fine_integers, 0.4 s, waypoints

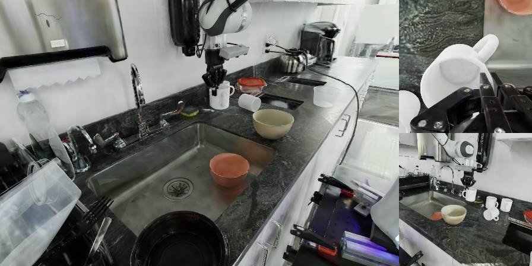R 646 -95 288, -2 0 -100, 2 100 0, 7. Camera 152 579 570, 57 -66 -49, -76 -64 -3
64640,-9468,28789,-385,-31231,15,655

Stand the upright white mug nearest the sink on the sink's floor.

63803,-614,26096,-2575,-31290,-26,0
